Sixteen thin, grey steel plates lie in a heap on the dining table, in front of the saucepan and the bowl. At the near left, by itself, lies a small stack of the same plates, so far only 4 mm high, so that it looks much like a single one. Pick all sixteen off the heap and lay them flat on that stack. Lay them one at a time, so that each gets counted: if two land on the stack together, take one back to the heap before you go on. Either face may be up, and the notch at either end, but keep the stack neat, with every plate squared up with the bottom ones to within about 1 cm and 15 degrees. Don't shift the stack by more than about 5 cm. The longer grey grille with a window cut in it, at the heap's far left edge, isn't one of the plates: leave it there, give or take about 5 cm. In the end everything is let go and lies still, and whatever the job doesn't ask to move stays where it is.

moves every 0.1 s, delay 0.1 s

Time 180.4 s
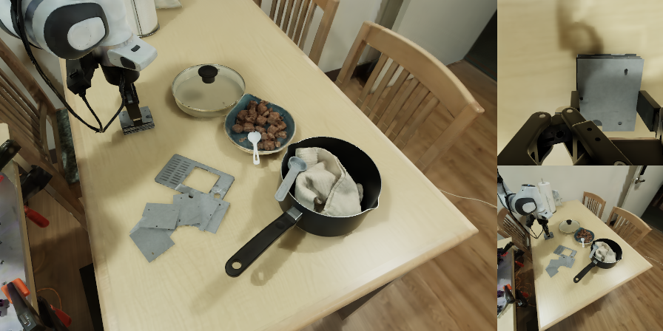C553 R436643395499600499462500592059e406481347

R501507501501500500529
R501504501501500500528
R501500501501500500520
R504490494500501499511
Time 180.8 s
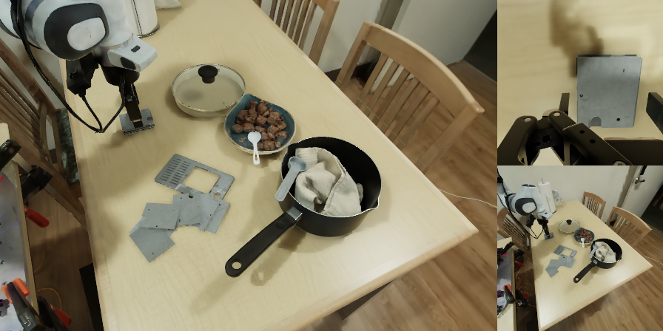C553 R436643395499600499462500592080e406481346

R507480487500502499500
R514476466500506498500
R520475446499510498500
R526480428499513498500
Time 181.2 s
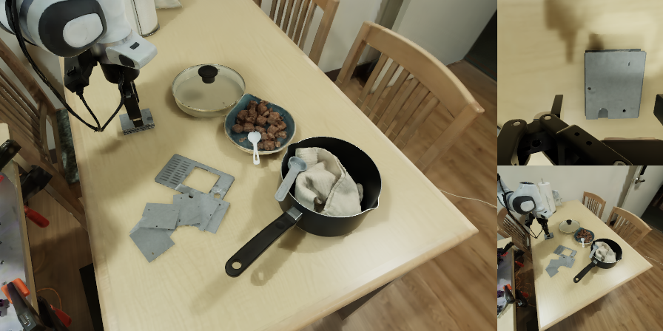C553 R438639391500600500465500594087e405478343

R528486420499515498500
R529491418499515497500
R530495419500515496500
R530498420500514496500
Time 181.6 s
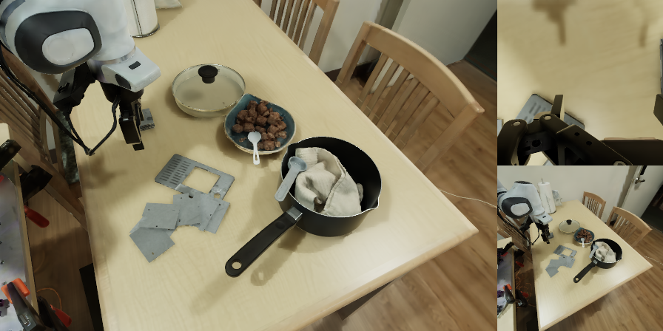C553 R446635368501600497482503598087e406472333

R531500421500513496500
R531505424500513496500
R532510427500512496500
R528518439500511496500
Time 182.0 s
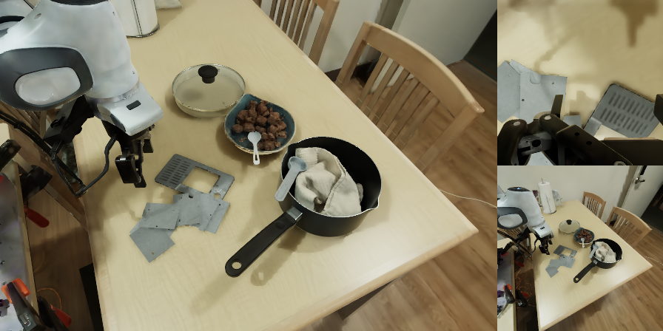C553 R454635344503600496498504600087e409471326

R526527449499509496500
R519533466499505497500
R514537480
R511533492
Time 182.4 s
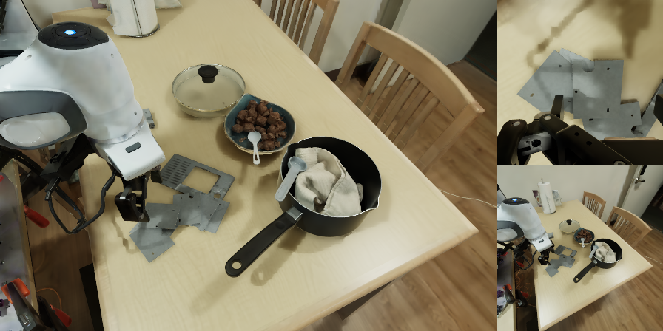C553 R459639329506600496510503599087e417474322

R512528497
R513522499
R512517499
R512513499
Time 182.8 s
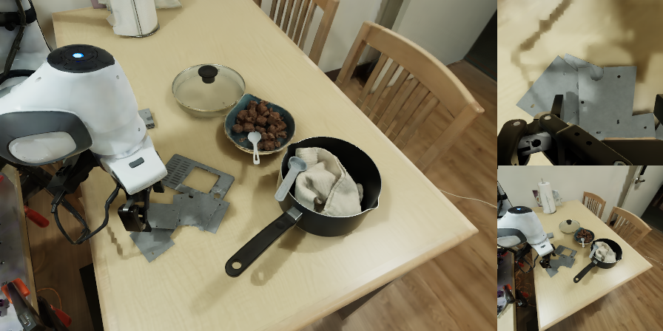C553 R459645328505600496510504599087e423478324

R511510499
R511509499
R510508498
R510508498
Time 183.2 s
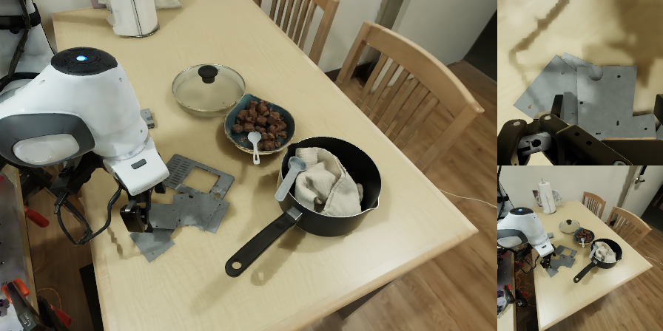C553 R460646328506600496510504599087e425479324

R508508498
R506507498
R503504498
R501502499
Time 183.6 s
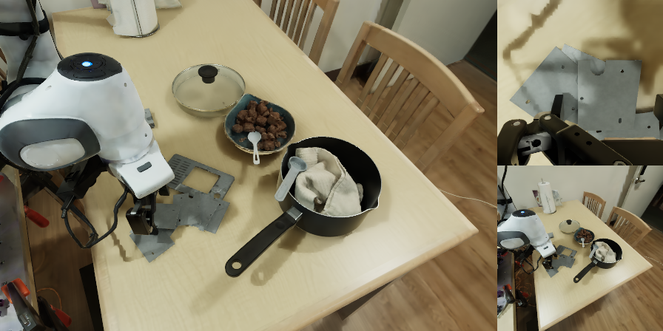C553 R462648327507600496508504600087e426481325

hold
R500498501
R500497501
R500497501
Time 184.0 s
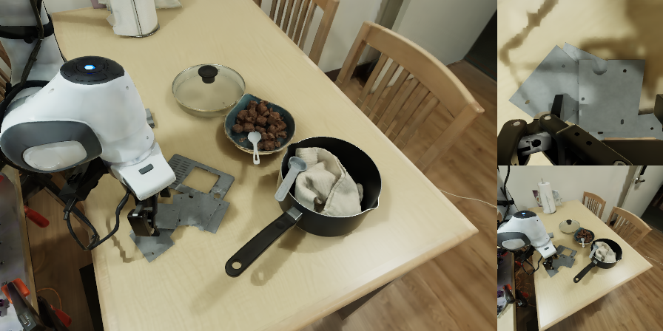C553 R462649327507600495508504600087e427482325

R499497500
R499497500
R499497500
R499497500
R499497500
R499497500500500500460
R498497500500500500460
R498498500500500501461
R497498499500500501470
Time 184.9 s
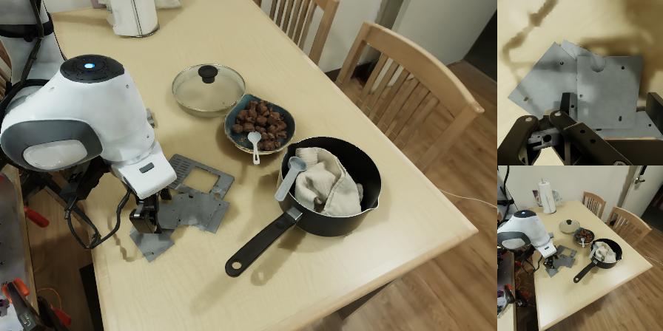C553 R463648327507600496508504600070e427482325

R497499499500500501480
R497500499500500501487
R498500499500500501487
R499500500500500501487
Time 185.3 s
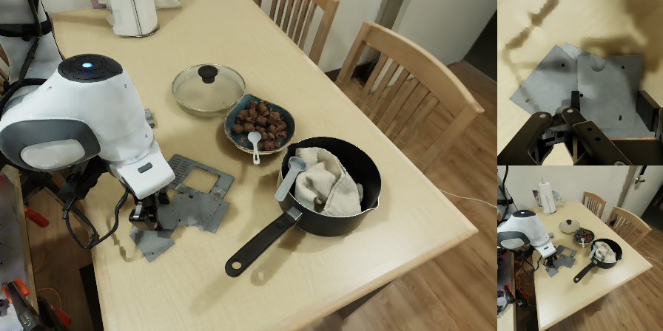C553 R462648327507600496508504600058e427482325

hold
hold
R501493501
R500487501
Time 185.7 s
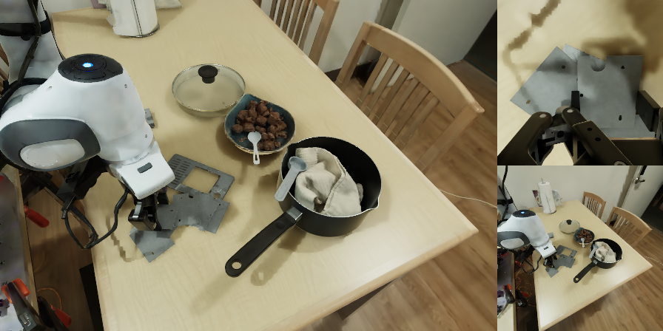C553 R462648327506600496508504600058e426481325

R497474507500498500490
R494462512500496500490
R486457530500492500490
R479456546500489501490
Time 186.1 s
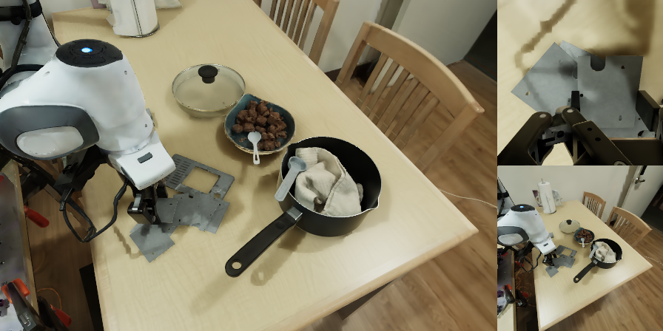C553 R462642329506600496506504600058e420476323

R471465563501487501490
R467475573501487502490
R467486576501488502490
R469495576501489502490
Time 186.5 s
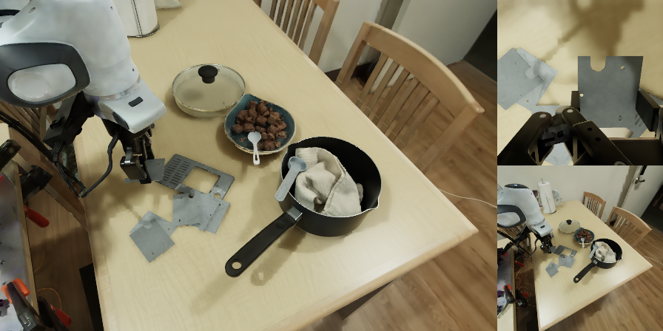C553 R454632348504600498489503599058e405469324

R473500578501489502490
R475504580500489502490
R477509579500489502490
R478515578500490502490
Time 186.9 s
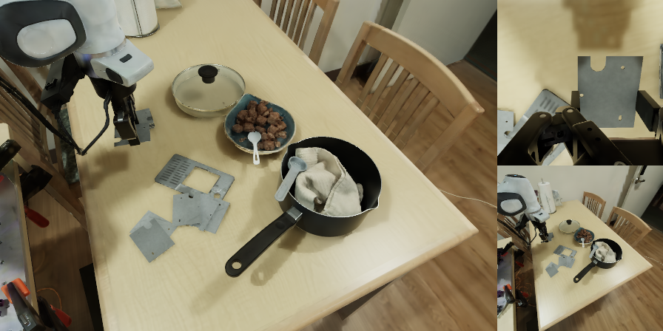C553 R443629370502600500474500596058e400469328

R482525569499491501490
R485533560499493501490
R491538543498496501490
R496541530
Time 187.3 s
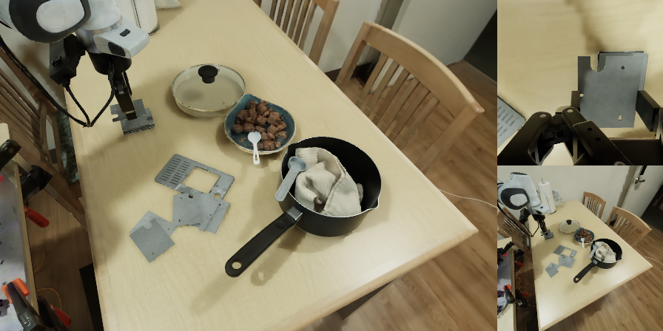C553 R436631389500600501461499592058e399472336

R501537519
R503531514
R504524511500503499490
R503519511501503499490
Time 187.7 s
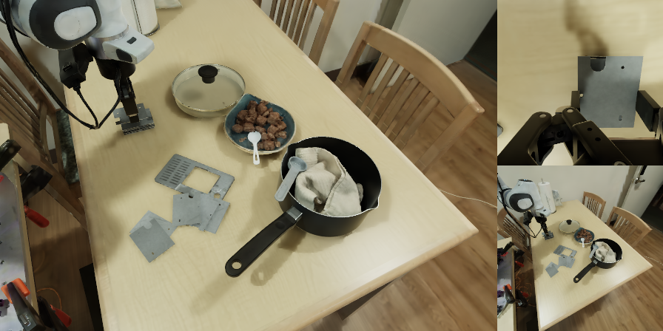C553 R435638393498600499459501591058e402477343

R503515510502503498490
R502513510502503498490
R503512509501503498490
R502512508501503498490
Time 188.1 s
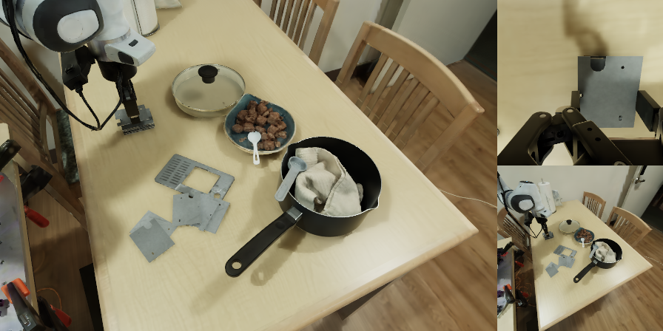C553 R435639393498600499459501591058e403478345

R502512508501503498490
R502512507
R501509505
R502506503
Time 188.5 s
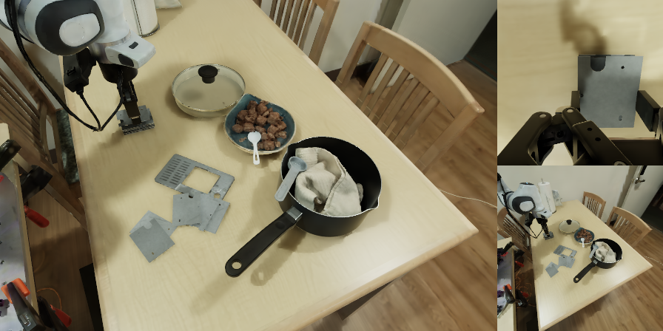C553 R435641395499600500461500592058e404479346

R503501501
R503498500
R502497499
R500497498
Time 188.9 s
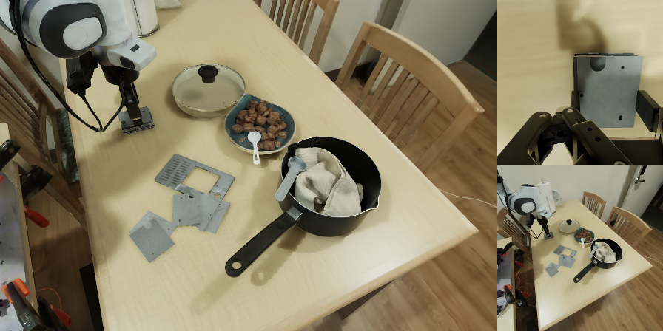C553 R436643396500600500462500592058e404481348

R499497498
R499497498
R499497498
R499497498
R499497498
R499497498
R499499498
R499502497
R499503496
R499503497
R500503497500499501529
R500503498500499501529
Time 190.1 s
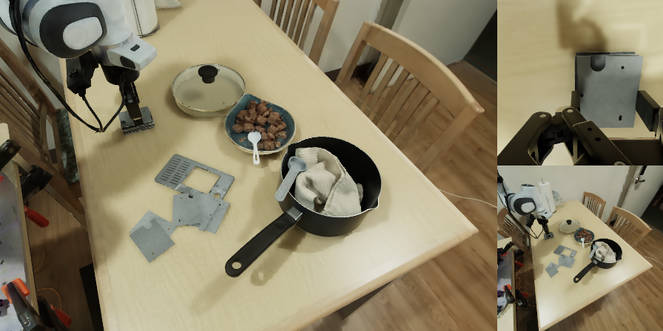C553 R436643396500600500462500593058e404481348

R500500498500499501529
R500497498500499501520
R504486491500496500512
R508476485500492500500
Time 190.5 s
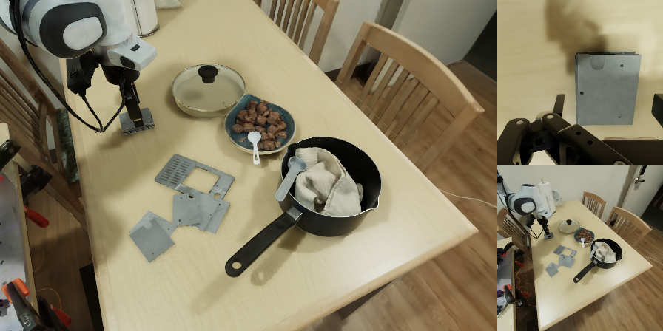C553 R436642396500600500462500593086e404480347

R519473465499481500500
R528472446498471500500
R537479429498462499500
R541485421498458499500
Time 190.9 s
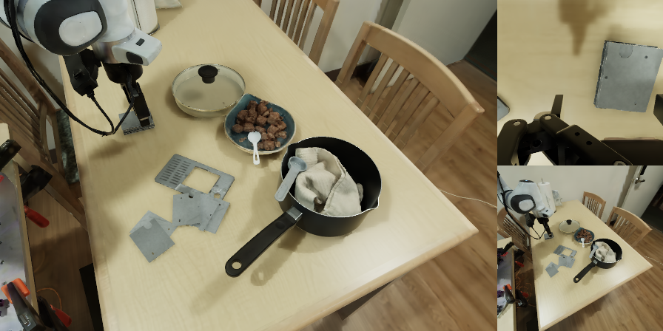C553 R442636388501600500447500585087e405476340

R541491419498455498500
R540495423499454498500
R539498427500453498500
R539500430500453498500
